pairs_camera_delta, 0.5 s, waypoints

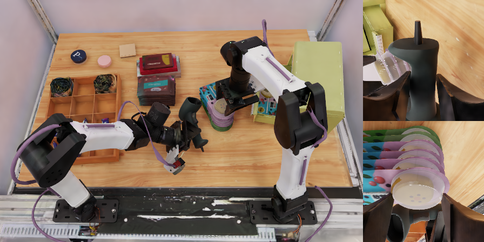R 144 -53 962, 4 50 87, 33 81 -48, 64. L 42 44 958, 83 26 49, -55 49 67, 35. Camera 936, -3 -48 -88

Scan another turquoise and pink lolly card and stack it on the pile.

R: position x=+3 y=-1 z=-2 rotation rx=+1.3 ry=+0.8 rz=+0.6 grip=+24 | L: position x=+0 y=+0 z=+0 rotation rx=+0.0 ry=+0.1 rz=+0.1 grip=-35
